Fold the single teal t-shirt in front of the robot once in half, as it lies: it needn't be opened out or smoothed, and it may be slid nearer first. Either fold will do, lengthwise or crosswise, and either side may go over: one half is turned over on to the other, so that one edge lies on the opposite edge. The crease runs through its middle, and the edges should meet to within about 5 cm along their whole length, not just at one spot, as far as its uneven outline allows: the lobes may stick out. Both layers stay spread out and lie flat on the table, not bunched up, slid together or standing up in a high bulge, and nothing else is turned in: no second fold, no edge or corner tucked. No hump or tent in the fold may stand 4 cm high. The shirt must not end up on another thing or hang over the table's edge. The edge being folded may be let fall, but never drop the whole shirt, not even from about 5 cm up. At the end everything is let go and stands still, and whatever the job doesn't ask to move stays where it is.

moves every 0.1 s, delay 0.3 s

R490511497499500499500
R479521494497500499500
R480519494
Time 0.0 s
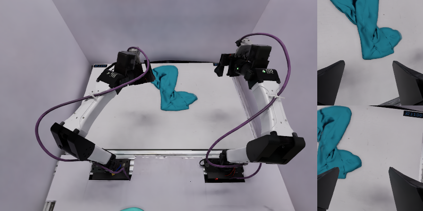C559 R583634391479549585598510519086 L484643380534558574592463486086

R477514494500500499491
R479509496503502498491
R475514494502502498494
R471518495501502498494
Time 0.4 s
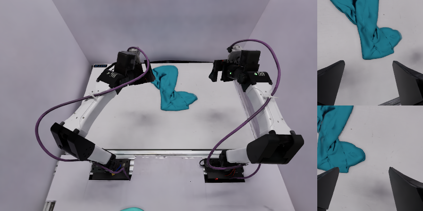C559 R577644389477556580597510520085 L484643380534558574592463486086

R473519497502503498494
R475519498502504498495
R476520498502504499493
R476519499502504499493
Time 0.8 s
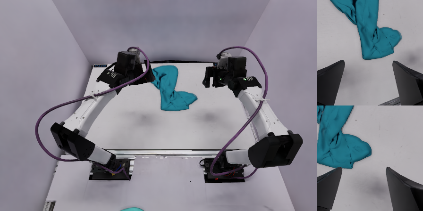C559 R568652385478561576597508522075 L484643380534558574592463486086

R477520500502504499495
R477524501501504499492
R477528502499504499492
R478533502498504498494
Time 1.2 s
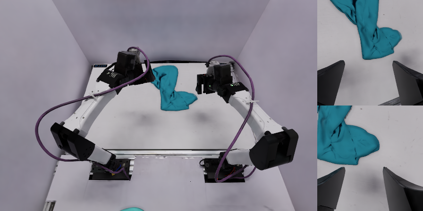C559 R560663381480565573597506522066 L484643380534558574592463486086

R479536502497504498494
R480537502497504498494
R481536503498504498500
R484536504498504498500
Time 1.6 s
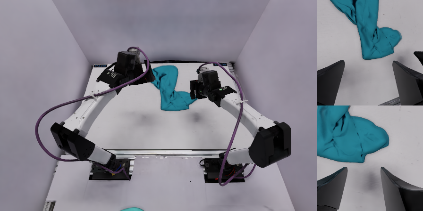C559 R552673379482570569598504522057 L484643380534558574592463486086

R487533504498503498500
R490528505498503499500
R492522506499503499500
R493514506
